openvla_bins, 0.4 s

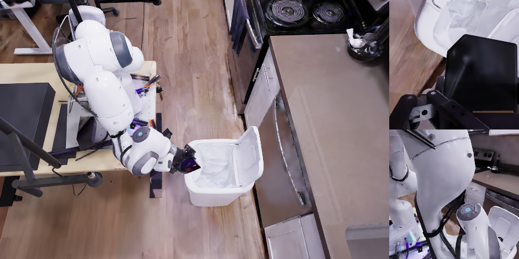R -30 161 1138, 46 42 78, 72 -69 -5, 80. Camera 989, 2 -45 -89

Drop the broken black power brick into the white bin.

178 130 194 104 71 78 115
